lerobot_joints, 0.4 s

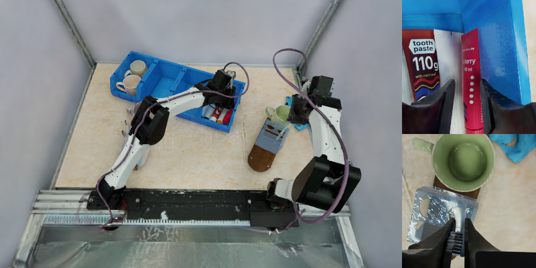R joints -17 71 62 -46 -5 -1, 287 -378 171, 55 -7 -83, -23 -97 -6, 13. L joints -45 142 119 -20 2 -24, 436 -160 64, 50 -55 -67, -46 -82 33, 30. Camera -184 -14 874, 49 -1 -87, 1 -100 2
{"right_j1.pos": -16.9, "right_j2.pos": 71.2, "right_j3.pos": 61.8, "right_j4.pos": -46.4, "right_j5.pos": -5.0, "right_j6.pos": -1.1, "right_grip.pos": 15, "left_j1.pos": -44.7, "left_j2.pos": 141.8, "left_j3.pos": 119.4, "left_j4.pos": -19.7, "left_j5.pos": 1.8, "left_j6.pos": -24.4, "left_grip.pos": 36}

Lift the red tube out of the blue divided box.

{"right_j1.pos": -16.9, "right_j2.pos": 72.2, "right_j3.pos": 62.2, "right_j4.pos": -46.0, "right_j5.pos": -5.0, "right_j6.pos": -1.2, "right_grip.pos": 33, "left_j1.pos": -46.3, "left_j2.pos": 142.2, "left_j3.pos": 114.6, "left_j4.pos": -16.5, "left_j5.pos": 1.2, "left_j6.pos": -24.8, "left_grip.pos": 36}
